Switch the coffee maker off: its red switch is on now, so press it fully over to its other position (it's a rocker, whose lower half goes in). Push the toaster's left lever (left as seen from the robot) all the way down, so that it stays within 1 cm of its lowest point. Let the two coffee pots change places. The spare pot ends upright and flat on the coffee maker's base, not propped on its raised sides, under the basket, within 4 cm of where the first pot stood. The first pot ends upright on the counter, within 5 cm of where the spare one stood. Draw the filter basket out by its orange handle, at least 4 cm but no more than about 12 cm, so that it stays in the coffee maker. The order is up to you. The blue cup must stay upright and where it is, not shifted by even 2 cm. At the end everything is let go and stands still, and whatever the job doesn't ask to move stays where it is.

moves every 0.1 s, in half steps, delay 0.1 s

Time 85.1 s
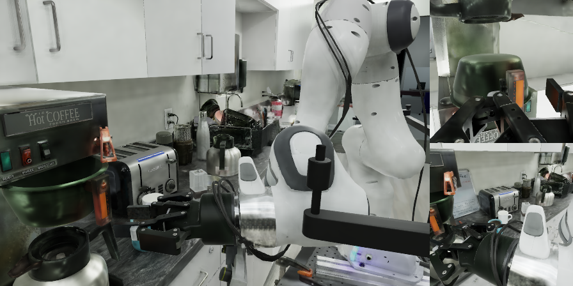C514 R462561349401508507493503400049e579484425

R506494507496502505500
R502496505496502505500
R502496505496502505500
R503496503
hold
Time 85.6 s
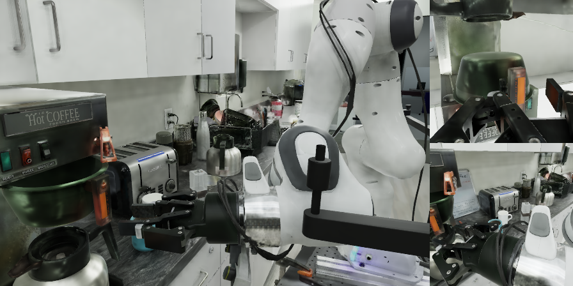C514 R463560350401507508492501400049e581484425

hold
hold
hold
R496500498
R497500497
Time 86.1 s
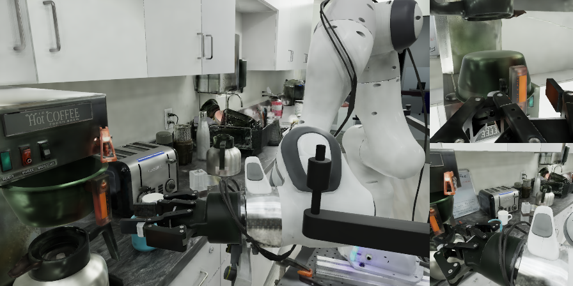C514 R463560351401506508492501400049e581484425

R498500495
R498500495
R497500497
hold
hold
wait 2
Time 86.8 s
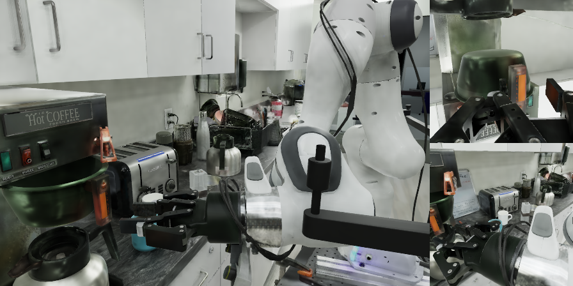C514 R463560350400505508492501400049e581484426

hold
hold
hold
hold
hold
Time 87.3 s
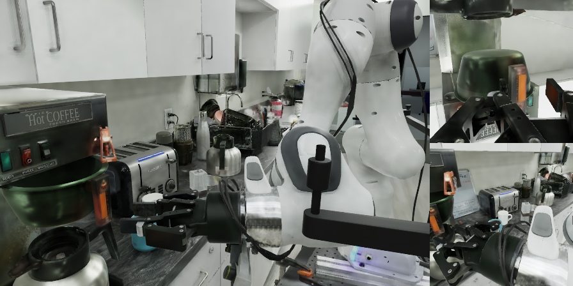C514 R463560350400505508492501400049e581484426

hold
hold
hold
hold
hold
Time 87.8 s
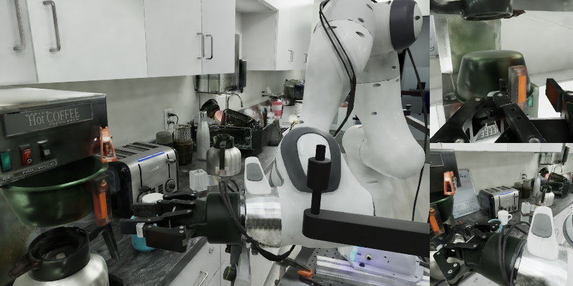C514 R463560350400506508492501400049e580484426

done
